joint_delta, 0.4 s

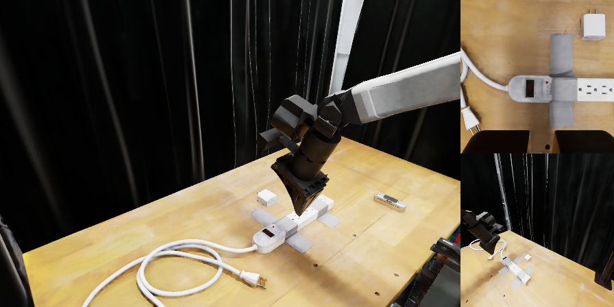R joints 11 122 94 -40 5 9, 446 80 139, 37 -1 -93, 1 -100 2, 0. Camera 153 521 543, 68 -57 -47, -64 -77 1

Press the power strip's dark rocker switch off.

R503548516517507506500
